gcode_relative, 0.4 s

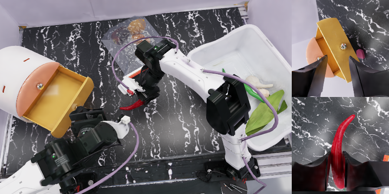R 280 10 88, -44 53 -72, 81 58 -7, 24. L 206 198 199, 79 0 -61, -61 -11 -79, 50. Camera 17 10 825, 35 -2 -94, -9 -100 -1

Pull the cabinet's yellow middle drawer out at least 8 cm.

T1 G91 G1 X-1.6 Y21.5 Z-54.5 A0.1 B0.0 C2.9 S0.0
T2 G91 G1 X-5.8 Y-13.4 Z21.1 A-15.9 B13.1 C5.2 S44.2
